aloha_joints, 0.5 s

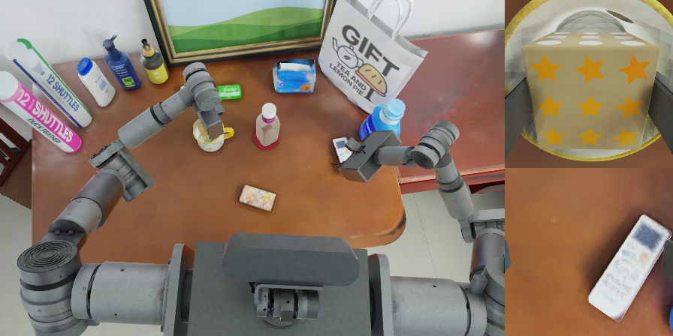R joints 137 -62 -117 -112 60 105 1, 408 -206 141, 32 38 -87, 76 -65 0, 78. L joints -132 -88 144 -92 -37 113 -2, 497 201 100, -1 0 -100, -86 -51 0, 52. Camera 4 39 1196, 32 2 -95, 5 -100 0
[-2.296, -1.539, 2.516, -1.601, -0.652, 1.976, -0.040, 0.65, 2.398, -1.086, -2.037, -1.961, 1.042, 1.830, 0.009, 0.97]

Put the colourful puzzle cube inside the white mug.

[-2.259, -1.543, 2.514, -1.582, -0.608, 1.953, -0.013, 0.14, 2.398, -1.086, -2.037, -1.961, 1.042, 1.830, 0.009, 0.97]
